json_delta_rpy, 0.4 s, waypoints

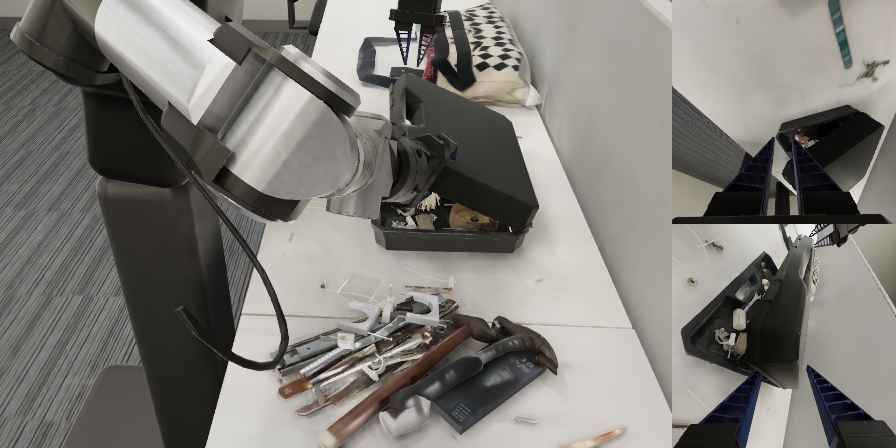R 383 33 147, 36 80 -48, 53 25 81, 63. L 351 493 161, -6 -20 -98, 94 -34 1, 27. Camera 290 -860 670, -7 82 -57, 100 7 -1

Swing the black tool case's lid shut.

{"right": {"position": {"x": -20.4, "y": 4.2, "z": -42.2}, "rotation": {"roll": -6.4, "pitch": -7.9, "yaw": 6.5}, "grip": 0.64}, "left": {"position": {"x": 0.0, "y": -0.1, "z": 0.1}}}
